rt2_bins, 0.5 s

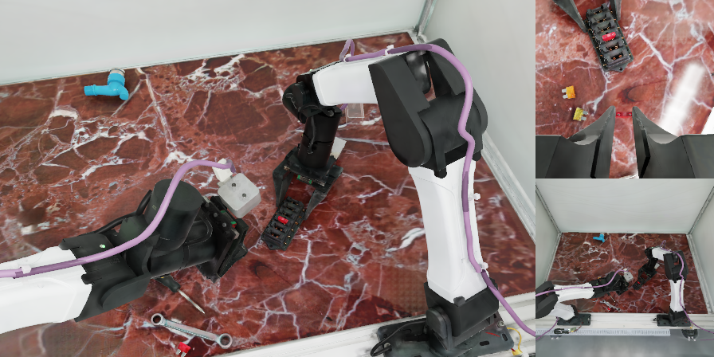R 287 -134 10, -29 23 -93, 63 77 0, 53. L 181 -15 103, 36 -74 -57, -88 -47 5, 18. Camera -118 -3 724, 55 -11 -83, -19 -98 0

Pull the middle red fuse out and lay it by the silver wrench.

0 128 128 128 128 128 128 223 102 168 126 171 141 81 255
